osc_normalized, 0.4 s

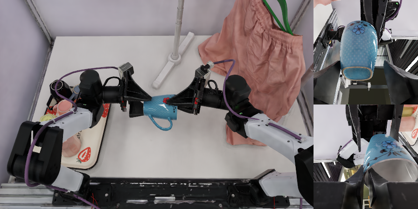R 227 -5 273, 22 98 -2, -3 -1 -100, 8. L 235 66 242, 0 -100 -1, 1 -1 100, 79. Camera -170 17 948, 50 3 -87, 1 -100 -3

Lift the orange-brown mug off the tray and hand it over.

[-0.047, -0.211, -0.162, -0.208, -0.024, 0.000, 1.00, 0.152, 0.246, -0.136, 0.127, 0.150, 0.219, -0.91]
